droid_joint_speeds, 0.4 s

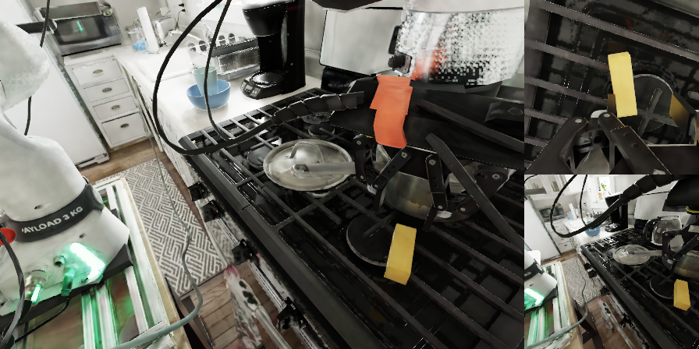R joints -31 8 -12 -128 1 137 -61, 394 -366 132, -2 -1 -100, -31 95 -1, 55. Camera 147 -471 385, 37 69 -62, 83 -55 -11

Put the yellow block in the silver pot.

[-0.01, 0.08, 0.01, -0.02, 0.03, 0.10, -0.19, 0.38]
